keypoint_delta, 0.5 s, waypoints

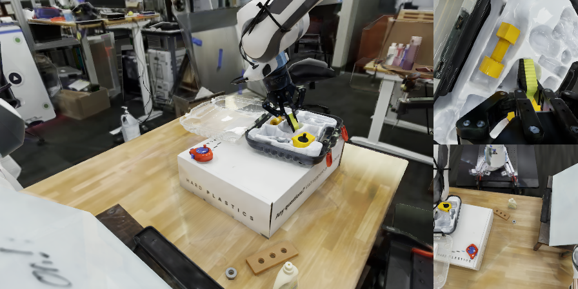R 215 358 766, 40 91 -6, 91 -40 -1, 14. Camera 538, -1 50 87, 100 3 0

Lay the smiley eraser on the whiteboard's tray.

R494427493512494500487505500
